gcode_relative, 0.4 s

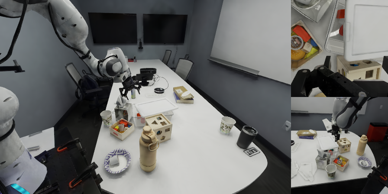R 617 123 267, 29 -9 -95, 89 -33 31, 88. Camera 158 -478 657, 61 64 -46, 72 -69 0

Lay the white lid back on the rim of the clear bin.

M2
